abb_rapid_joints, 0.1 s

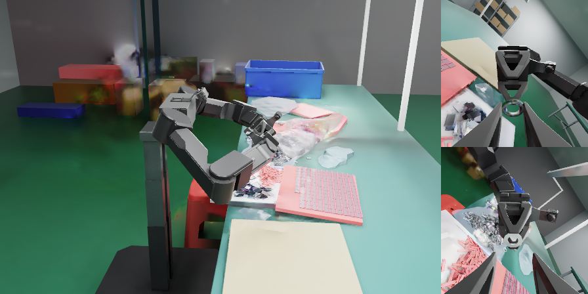R joints -65 52 72 -112 -25 25 -22, 471 -43 226, 0 100 0, 68 0 73, 42. L joints 62 -46 -74 112 118 -17 -22, 470 8 226, 1 -100 0, -72 0 69, 25. Torso joints 120. Base. Camera 418 -1745 811, -7 94 -34, 100 8 0
T_ROB_R: MoveAbsJ [-65.4,51.8,71.7,-112.4,-25.2,24.7,-21.7], vmax, fine, tool0;
T_ROB_R: g_MoveTo 41.9;
T_ROB_L: MoveAbsJ [62.1,-46.1,-73.6,111.8,118.5,-17.3,-21.6], vmax, fine, tool0;
T_ROB_L: g_MoveTo 24.6;
Set_torso [120.0];
Set_base [0.0,0.0,0.0];

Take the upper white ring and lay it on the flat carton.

T_ROB_R: MoveAbsJ [-65.4,51.5,71.7,-112.4,-25.2,24.3,-21.3], vmax, fine, tool0;
T_ROB_R: g_MoveTo 41.6;
T_ROB_L: MoveAbsJ [62.3,-46.1,-73.5,111.8,118.5,-17.3,-21.6], vmax, fine, tool0;
T_ROB_L: g_MoveTo 20.2;
Set_base [-0.1,0.0,0.0];
